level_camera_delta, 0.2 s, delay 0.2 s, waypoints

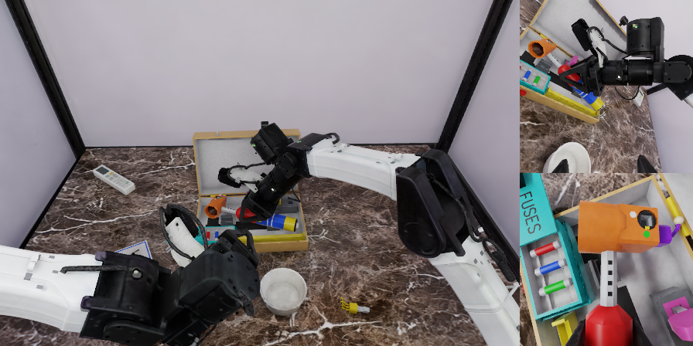R -38 604 566, -55 83 9, 31 11 95, 31. L -43 455 357, 28 36 89, 66 -74 10, 53. Camera 663, -1 65 76, 100 1 0

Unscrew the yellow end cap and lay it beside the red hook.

R503445498488545510486 L497494502499499498499
